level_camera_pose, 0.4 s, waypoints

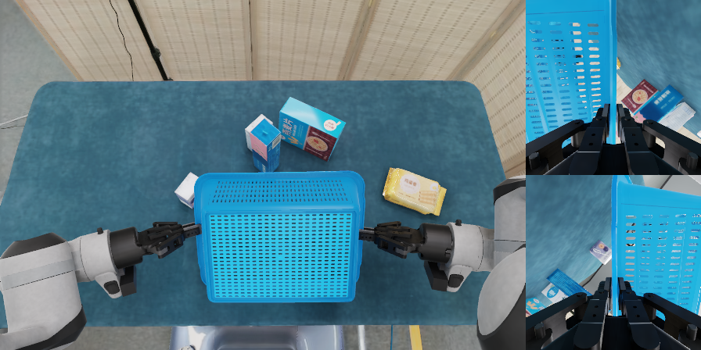R 215 666 140, -96 23 18, -29 -76 -58, 8. L -150 666 149, 92 21 32, -36 74 57, 8. Camera 830, 0 92 38, 100 0 0
R554666285404523518471424442008 L463666287592521532464574557008

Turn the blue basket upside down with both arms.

R555674287410541513457414474000 L465672286588539527455586523000
